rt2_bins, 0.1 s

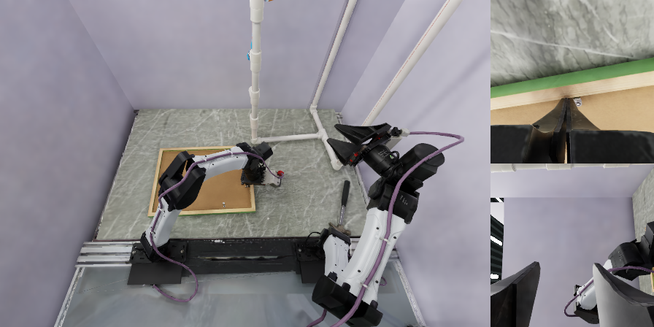R 230 -256 422, 86 50 -1, -1 0 -100, 52. L 275 -34 28, -1 -23 -97, -98 20 -3, 0. Camera -123 6 855, 52 -3 -86, -2 -100 2

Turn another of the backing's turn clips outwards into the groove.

0 128 128 128 128 128 128 104 129 131 130 128 127 127 255
